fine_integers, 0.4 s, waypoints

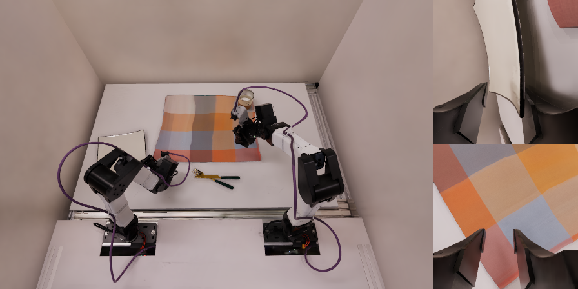R 373 -122 102, 39 65 -65, 87 -50 2, 35. L 264 336 26, 64 70 -31, -16 -28 -95, 37. Camera -170 -28 966, 51 0 -86, -1 -100 -1
37291,-12221,10176,-21925,-12836,-10203,3513,26359,33609,2567,-18214,6349,-5536,3663

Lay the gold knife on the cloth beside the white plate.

23228,-9123,7183,-18463,-16988,-7346,3582,27415,33078,2344,-18480,6425,-5921,0
